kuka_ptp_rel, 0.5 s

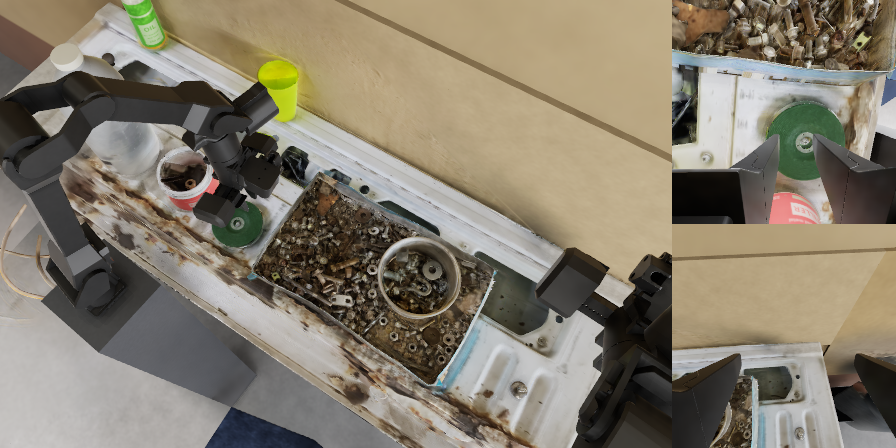R joints -1 70 74 -43 -1 0, 356 -311 389, 79 1 -62, 0 -100 -1, 86. L joints -9 103 55 -42 11 70, 279 232 89, -3 -19 -98, -98 -19 7, 25. Camera 42 -146 914, 33 24 -91, 60 -80 0

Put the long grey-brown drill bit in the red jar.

L: PTP_REL {A1 -20.00, A2 6.13, A3 0.51, A4 6.97, A5 8.60, A6 -16.55}
L: GRIP(27.3)
